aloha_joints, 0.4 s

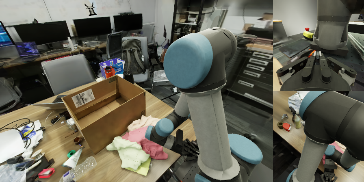R joints -198 -64 142 -101 -121 168, 104 -26 85, -91 -25 -32, -26 96 1, 9. Camera 170 406 765, 48 -65 -59, -83 -56 -5
[-3.453, -1.116, 2.484, -1.755, -2.112, 2.927, 0.10]

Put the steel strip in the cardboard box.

[-3.427, -1.113, 2.440, -1.710, -2.089, 2.940, 0.01]
